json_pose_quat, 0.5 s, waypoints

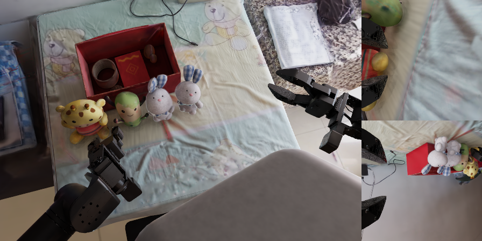R 433 -303 161, 68 73 -1, 8 -7 99, 61. L 437 209 21, 63 12 -77, -33 94 -12, 49. Camera 150 38 868, 31 -8 -95, -25 -97 0
{"right": {"position": [0.433, -0.303, 0.161], "rotation": [0.221, 0.295, 0.645, 0.669], "gripper": 0.061}, "left": {"position": [0.437, 0.209, 0.021], "rotation": [0.341, -0.176, 0.923, -0.001], "gripper": 0.049}}

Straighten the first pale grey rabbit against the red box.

{"right": {"rotation": [0.221, 0.295, 0.645, 0.670], "gripper": 0.062}, "left": {"position": [0.388, 0.226, 0.087], "rotation": [0.341, -0.199, 0.919, 0.006], "gripper": 0.050}}
